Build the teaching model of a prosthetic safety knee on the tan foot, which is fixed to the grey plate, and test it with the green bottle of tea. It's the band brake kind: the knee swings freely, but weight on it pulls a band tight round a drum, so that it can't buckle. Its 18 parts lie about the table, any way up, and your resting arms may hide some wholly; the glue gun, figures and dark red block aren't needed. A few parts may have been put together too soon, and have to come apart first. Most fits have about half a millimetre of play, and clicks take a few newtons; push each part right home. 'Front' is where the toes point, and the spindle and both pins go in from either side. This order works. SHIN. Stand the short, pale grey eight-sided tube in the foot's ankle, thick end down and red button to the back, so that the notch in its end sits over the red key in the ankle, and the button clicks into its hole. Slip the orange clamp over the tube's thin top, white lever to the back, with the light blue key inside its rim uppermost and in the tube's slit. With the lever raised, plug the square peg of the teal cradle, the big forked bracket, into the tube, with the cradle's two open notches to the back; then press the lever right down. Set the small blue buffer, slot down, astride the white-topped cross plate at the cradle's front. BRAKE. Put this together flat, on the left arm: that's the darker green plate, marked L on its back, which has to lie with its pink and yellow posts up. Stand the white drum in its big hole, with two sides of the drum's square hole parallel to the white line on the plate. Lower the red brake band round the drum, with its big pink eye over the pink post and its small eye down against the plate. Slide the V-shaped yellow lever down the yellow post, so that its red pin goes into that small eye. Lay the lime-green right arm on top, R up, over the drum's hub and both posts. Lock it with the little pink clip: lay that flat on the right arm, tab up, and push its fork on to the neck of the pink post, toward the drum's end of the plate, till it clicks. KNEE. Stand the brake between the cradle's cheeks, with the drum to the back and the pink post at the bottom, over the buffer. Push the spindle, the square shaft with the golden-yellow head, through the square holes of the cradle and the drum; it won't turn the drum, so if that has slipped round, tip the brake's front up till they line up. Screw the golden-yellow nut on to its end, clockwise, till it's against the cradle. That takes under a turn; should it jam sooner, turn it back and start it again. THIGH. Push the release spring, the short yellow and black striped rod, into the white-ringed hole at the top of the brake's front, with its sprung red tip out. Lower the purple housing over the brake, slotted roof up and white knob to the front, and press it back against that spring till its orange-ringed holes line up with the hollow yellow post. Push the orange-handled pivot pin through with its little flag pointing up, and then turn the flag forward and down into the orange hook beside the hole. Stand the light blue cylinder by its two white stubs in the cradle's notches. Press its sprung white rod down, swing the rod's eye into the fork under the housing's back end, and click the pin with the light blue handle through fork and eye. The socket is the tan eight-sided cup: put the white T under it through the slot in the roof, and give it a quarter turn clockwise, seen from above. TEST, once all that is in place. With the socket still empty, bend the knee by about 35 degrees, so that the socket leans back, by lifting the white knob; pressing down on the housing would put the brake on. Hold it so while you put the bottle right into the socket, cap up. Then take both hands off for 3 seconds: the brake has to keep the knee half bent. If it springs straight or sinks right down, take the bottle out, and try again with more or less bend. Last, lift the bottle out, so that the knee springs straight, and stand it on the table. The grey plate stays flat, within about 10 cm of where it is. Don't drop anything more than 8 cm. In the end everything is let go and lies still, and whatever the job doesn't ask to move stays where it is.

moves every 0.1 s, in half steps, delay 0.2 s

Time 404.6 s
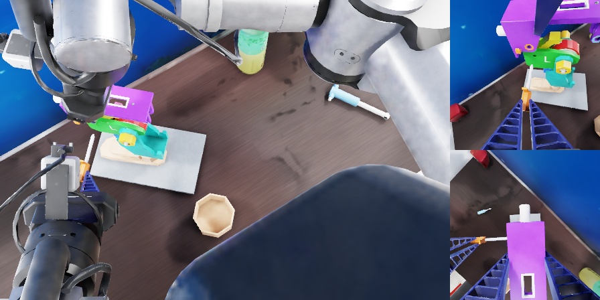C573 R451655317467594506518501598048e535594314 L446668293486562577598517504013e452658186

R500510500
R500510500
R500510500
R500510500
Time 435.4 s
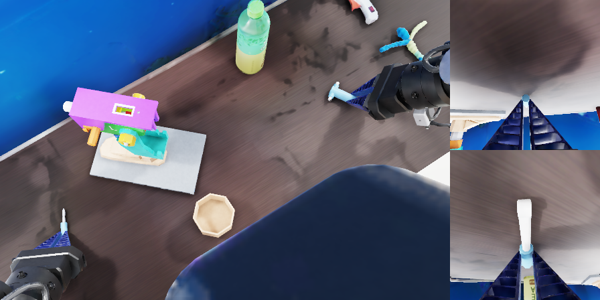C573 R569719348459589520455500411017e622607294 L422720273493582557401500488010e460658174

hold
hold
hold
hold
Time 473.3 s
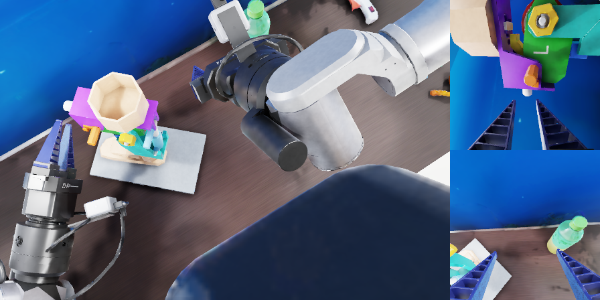C573 R499662342458561567584499554091e582591321 L437667314517482597507598517033e453659187

R531546524513500511500 L505500513e489496510
R551568524512502508500 L507498519500502500500e488496512
R535546515505502503500 L506502512
R532544516507502503500 L502498510
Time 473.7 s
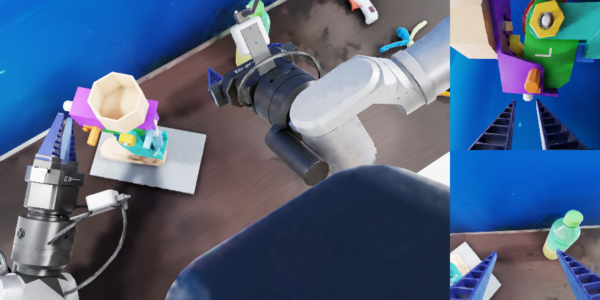C573 R504671346454553571584500554091e588598319 L438666316517482597507598517033e452659189

R533546524514500509500 L504500511
R549570523513500506500 L506498516
R532544513507500503500e524536483 L504500511
R532546513505502503500e520538481 L504498511
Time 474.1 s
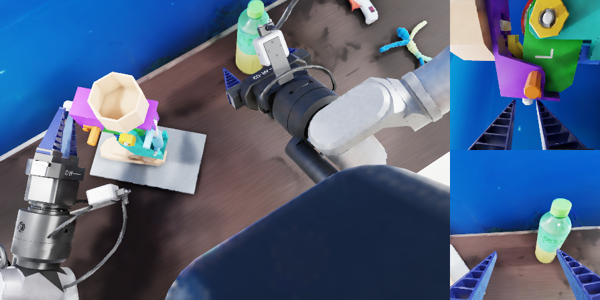C573 R511679351452544575584500554091e593605316 L438666319518482597507598517033e451658191

R527542522512500508500 L504500511
R536554522511500505500 L505498513
R528544516507500503500 L504500511
R519534516505500503500 L504500506
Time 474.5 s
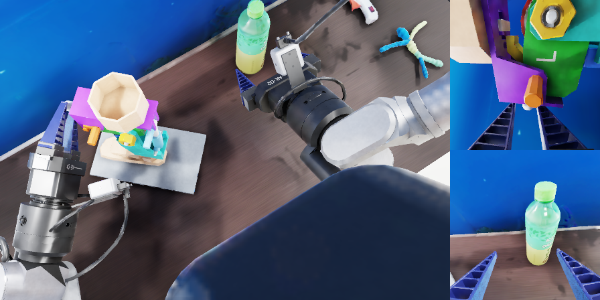C573 R516686354450537578584500554091e596612313 L438665321518482597507598517033e451658192

R510528516 L504502502
R507526512504500502500
R505520509
R505518507
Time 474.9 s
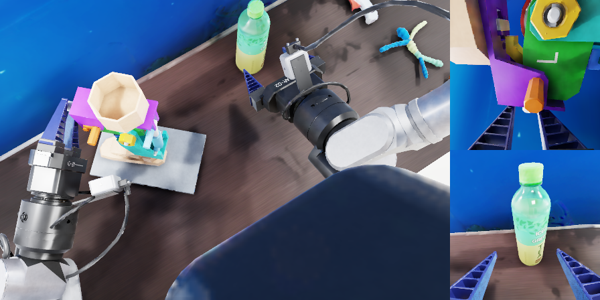C573 R519694358449532580584500554091e597617311 L439665322518482597507598517033e451658194

R503514508502500501500
R502514505
R505514504
R505512504502500501500
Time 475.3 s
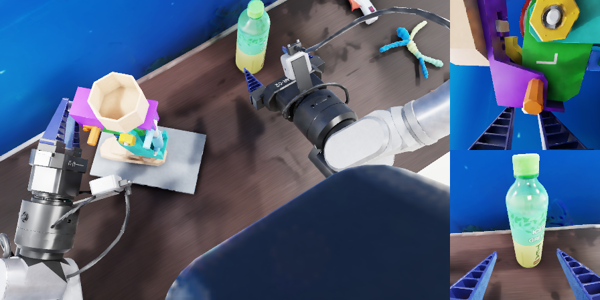C573 R520696360449530581585500553091e596619311 L439665322518482597507598517033e451658194

R502512501
R503508499
hold
hold
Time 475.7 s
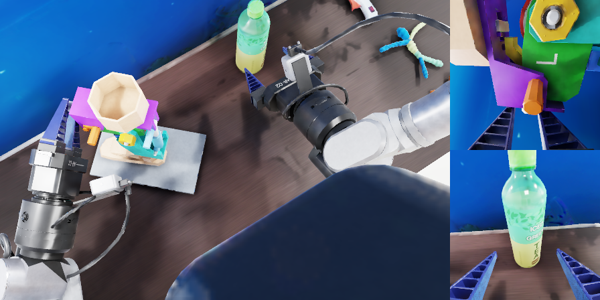C573 R520698361449529581585500553091e595621310 L439665322518482597507598517033e451658194

hold
R491508514 L500502500498500499488
R482514529 L502504501498500499488
R476514537 L505490498502500514492
R477512540 L505476494507498528500
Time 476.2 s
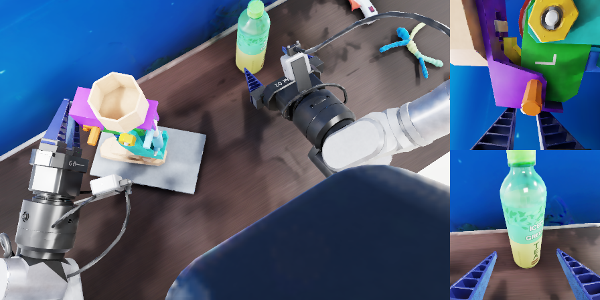C573 R520700363449529581584500553091e594622310 L439666322518483597508598516026e451658193

R477512540 L504470495508498530500
R477510540 L504470497506500529500
R486504524 L505470498506500529500
R496500509 L508470497507500528500
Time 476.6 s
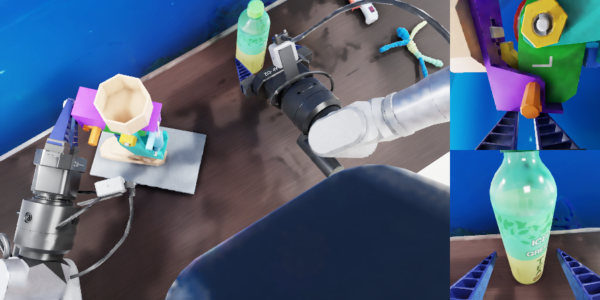C573 R515702369449530581584500554091e589624311 L441663321520483597493598519022e451658192

R499500502500498500460 L511470496507500528500
R497500501500498500460 L511472496507500528500
R500500500500500500460 L505480498504500515500
R502500501500500500460 L505484498502500514500
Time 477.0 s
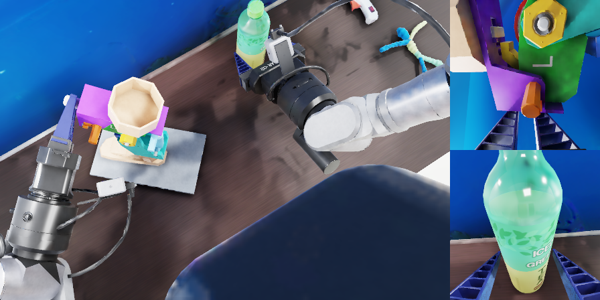C573 R514703372448529581584500554070e587624311 L443658321524484596470593523022e449658191

R502500501500500500460 L508484497505500518500
R500500500500500500460 L510482498505500518500
L505488498502500510500
L505488498503500508500
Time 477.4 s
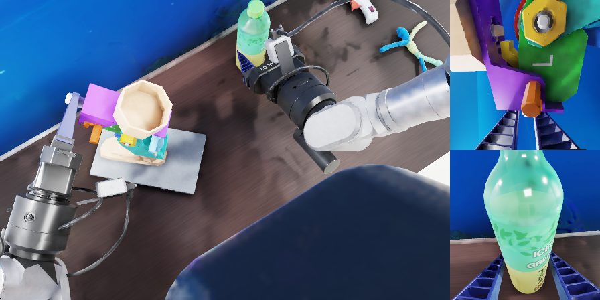C573 R514703372448529581584500554062e587624311 L445655321526485595459588525022e448657190

L505488498504500511500
L507488499503500512500
L507488499502500514500
L505490498502500510500
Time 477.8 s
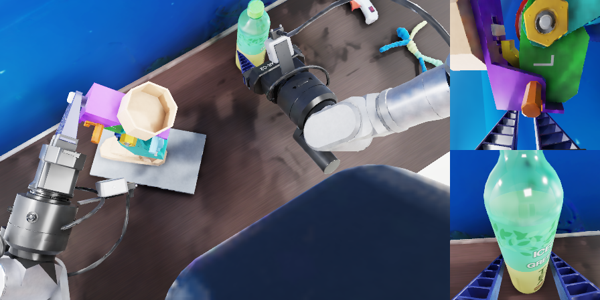C573 R514703372448529581584500554062e587624311 L446654320527485595453584526022e448657190

L503492499
L500496500
L500496500
L500496500
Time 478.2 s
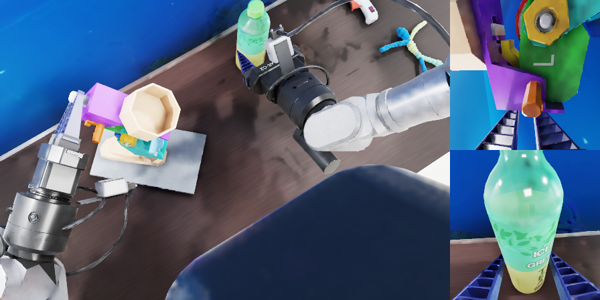C573 R514703372448529581584500554062e588624312 L447652320527486595448581527022e447657189

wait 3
R500476500
R500454500
R493432497503494504490
R488424488506488505490
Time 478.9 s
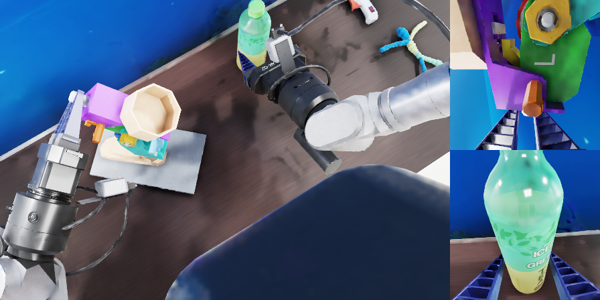C573 R514701372449530580584500554062e589622312 L447652320528486595448581527022e447657189

R483416472509480509490
R478412458510472511490
R476412453512468512490
R479410452515468511490e549460486
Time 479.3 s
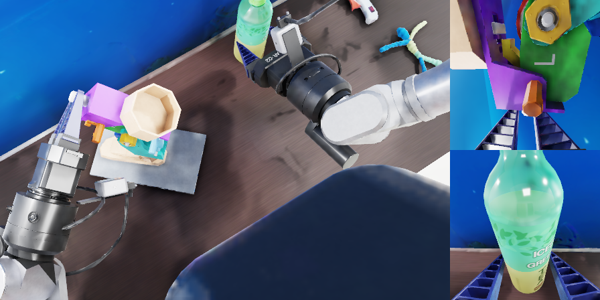C573 R512686368439524575578501563062e596613313 L447652320528486595448581527022e447657189

R478410449512468512490e545460484
R479410452512468512490
R477408451514468513490
R477406451514468513490
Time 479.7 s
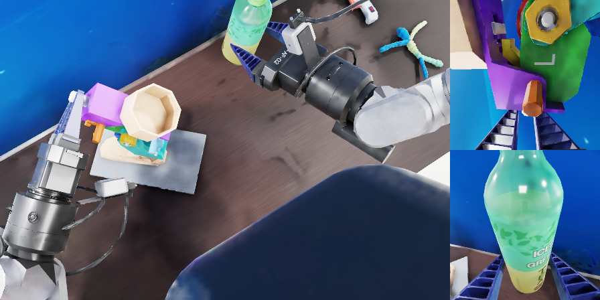C573 R508670358423514562563501578062e604605311 L447652320528486595448581527022e447657189

R479408452514468513490
R479408452514468513490
R477414447514468513490
R474420443515468514490
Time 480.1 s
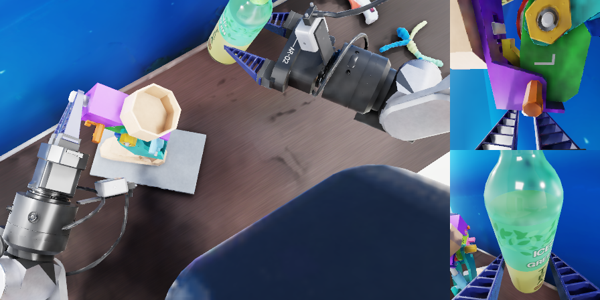C573 R503650346408500540540498591062e609595309 L447652320528486595448581527022e447657189

R473440441514470513490
R474458439511474510490
R477472447509480509490
R475472441508478511490
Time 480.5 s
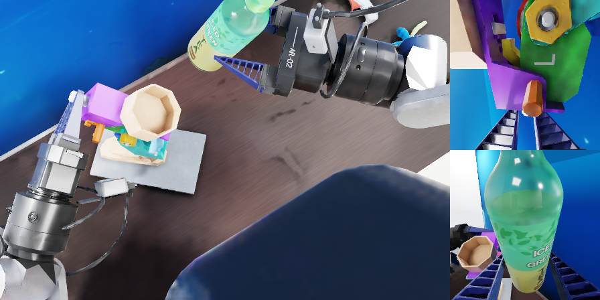C573 R498637334402490519519491598062e610591308 L447652320528486595448581527022e447657189

R473474436508476511490
R475476441509478509490
R477478447507482508490
R478482454506484510490
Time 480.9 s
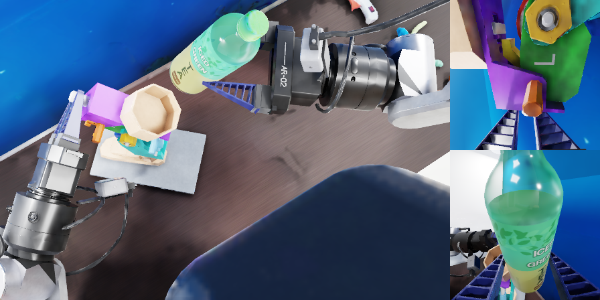C573 R493633322401484502504486599062e609592309 L447652320528486595448581527022e447657189

R480484457505486509490
R486488469504488506490
R489488477503490504490
R488496483503494504490
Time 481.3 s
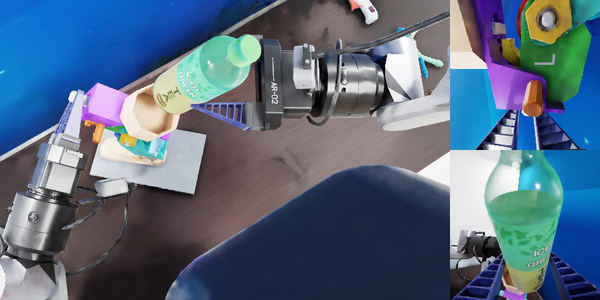C573 R489630313403479491495482598062e606594311 L447652320528486595448581527022e447657189

R488502488e495518502
R489504490501496503490
R490502493
R490500493503496504490
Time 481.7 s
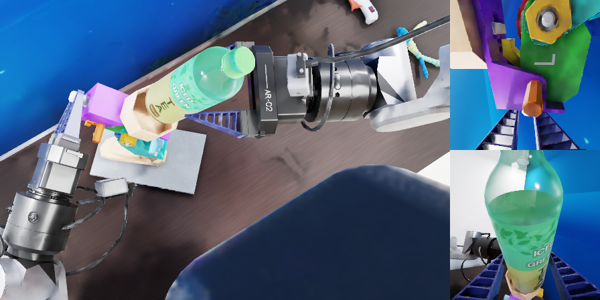C573 R488630310403479487491481598062e605596312 L447652320528486595448581527022e447657189

R490500493
R490500493
R494496495
R496496498
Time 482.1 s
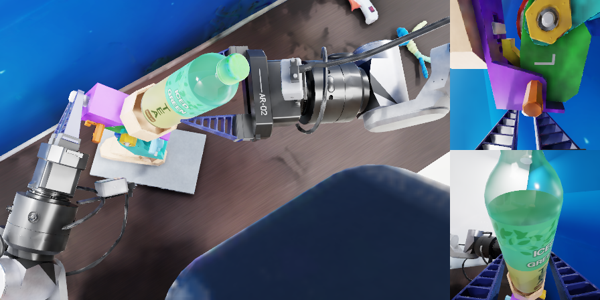C573 R486632309404478485489479597062e603598313 L447652320528486595448581527022e447657189

R498494499
R498494499
R498494499
R498496499
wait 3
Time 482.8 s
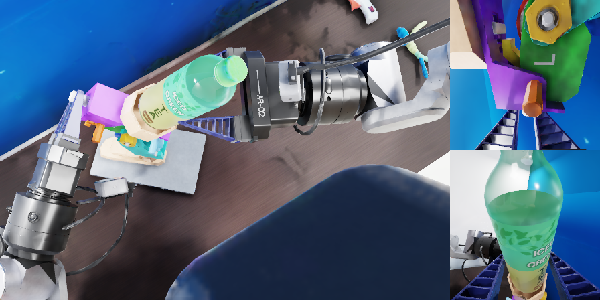C573 R485632309404478485489479597062e603599313 L447652320528486595448581527022e447657189

hold
R497502501502498501490
R497508501
R497506501
R498508499
R496512500
R496510498
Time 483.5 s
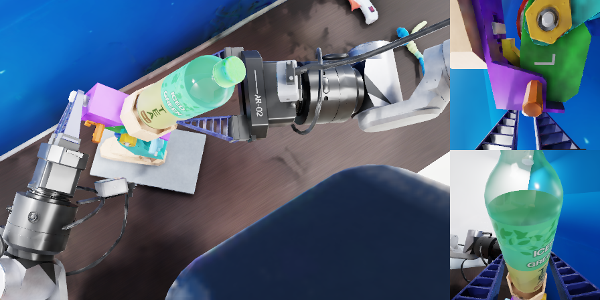C573 R484632309404477484489478597062e602600313 L447652320528486595448581527022e447657189

R498510499
R496512500
R496510500
R497510501
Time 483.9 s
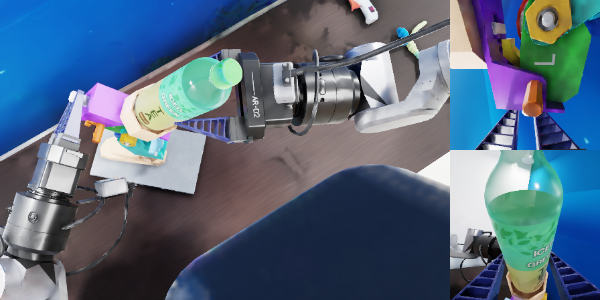C573 R483634309404477484489478597062e601601314 L447652320528486595448581527022e447657189

R497512501
R496514500
R496510500
R496508500
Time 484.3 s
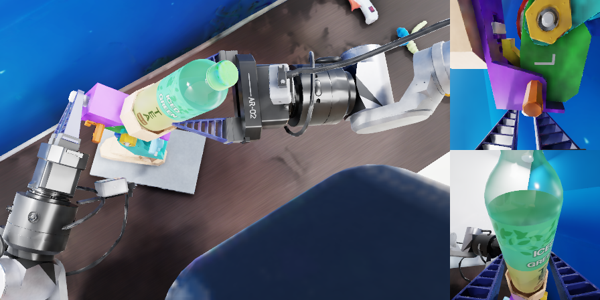C573 R482636309404477484489479597062e600602314 L447652320528486595448581527022e447657189

R496510500
R496512500
R497510501
R497510501
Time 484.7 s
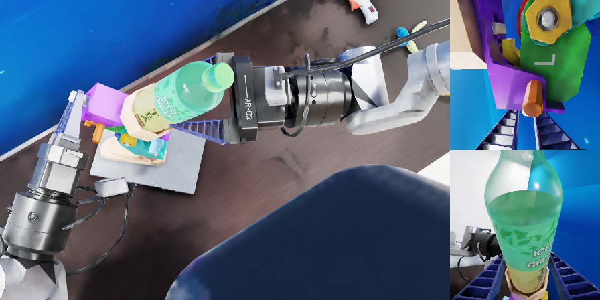C573 R481637309404477484489479597062e598604314 L447652320528486595448581527022e447657189

R496512500
R494514499
R496510498
R498510499
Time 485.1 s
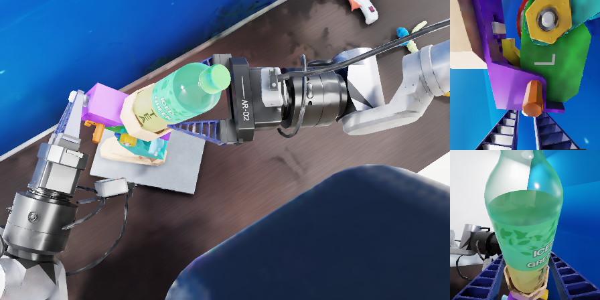C573 R480639310404477484489479597062e597605315 L447652320528486595448581527022e447657189

R497510501
R496512500
R496512500
R496512500
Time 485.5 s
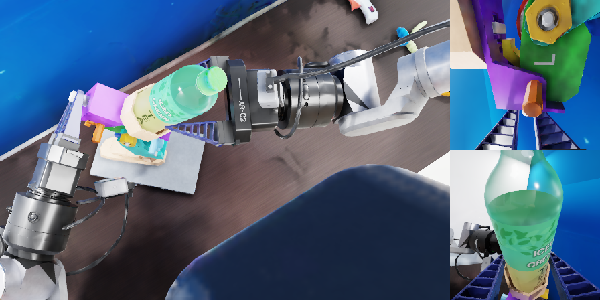C573 R479640310404477484489478597062e596607315 L447652320528486595448581527022e447657189

R496510500
R496510498
R498508499
R501504498
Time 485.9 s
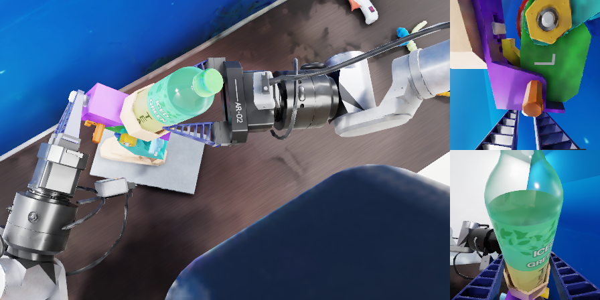C573 R478642310404477484489478597062e595608315 L447652320527486595448581527022e447657189

hold
hold
R501504498
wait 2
R500502500500500500540
R500502500500500500540
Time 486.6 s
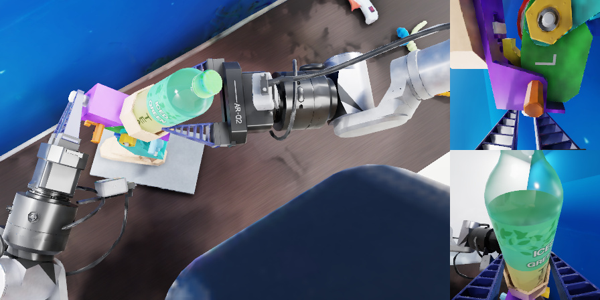C573 R478643310404477484489478597062e594609315 L447652320527486595448581527022e447657189

R500502500500500500536
R500502500500500500517
hold
hold
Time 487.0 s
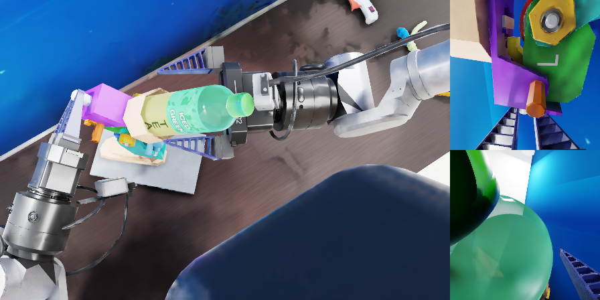C573 R478643310404477484489478597100e594609315 L447652320528486595448581527022e447657189

hold
hold
R522516504
R547532509
R558542512 L498502499500500500533
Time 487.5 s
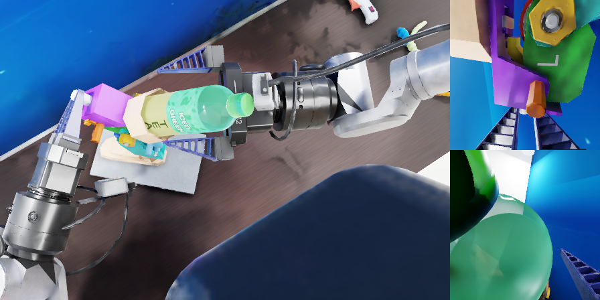C573 R479643310404476483489478597102e595609315 L447652320528486595448581527022e447657189

R557540514 L498502499500500500533
R556540513 L496496485500500500521
R554538512 L492494474
R535524510 L491496478
